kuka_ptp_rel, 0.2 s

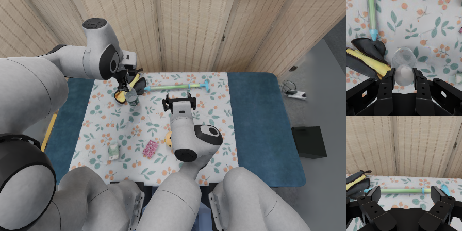R joints -46 -59 90 -168 -6 212 27, 434 -5 234, 91 6 -42, 7 -100 0, 85. L joints -43 -8 42 -135 7 129 35, 488 246 228, 0 0 -100, -100 -7 0, 29. Camera 64 8 873, 39 1 -92, 1 -100 -1

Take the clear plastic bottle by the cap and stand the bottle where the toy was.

R: PTP_REL {A1 0.05, A2 -0.05, A3 0.00, A4 -0.03, A5 0.03, A6 0.00, A7 0.04}
R: GRIP(84.8)
L: PTP_REL {A1 0.00, A2 0.50, A3 0.14, A4 -0.41, A5 -0.35, A6 0.81, A7 0.34}
L: GRIP(0.1)
